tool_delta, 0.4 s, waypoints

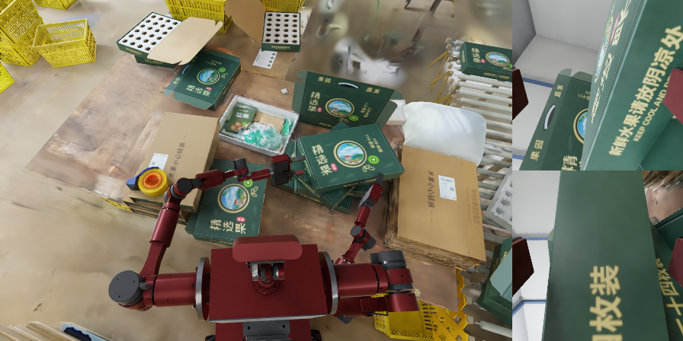R 576 1157 613, 49 0 87, -1 100 0, 88. L 215 1107 673, 97 0 25, 7 97 -25, 87. Camera 1389, 0 86 50, 100 0 0

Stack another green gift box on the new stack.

R500498527500500500493 L500501500501501501499
